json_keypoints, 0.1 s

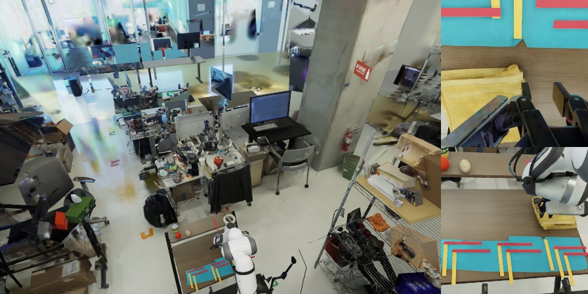R 622 -93 123, 13 1 -99, -2 100 0, 31. Camera -528 370 2040, 77 -27 -57, -33 -95 0
{"arm": {"points": [606.1, -93.9, 241.6, 622.5, -118.8, 122.5, 621.6, -67.5, 122.7]}}

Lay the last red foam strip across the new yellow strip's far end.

{"arm": {"points": [641.6, -92.2, 253.0, 659.0, -118.2, 134.3, 658.9, -66.7, 134.2]}}
